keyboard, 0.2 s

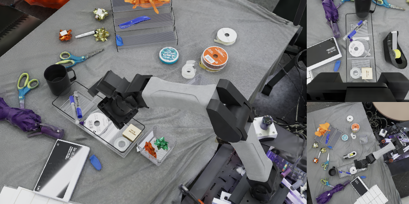R -101 1013 558, -38 89 25, 62 4 78, 32. Camera 1151, 0 85 53, 100 0 0

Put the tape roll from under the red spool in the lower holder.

> a5 f14 s6 q1
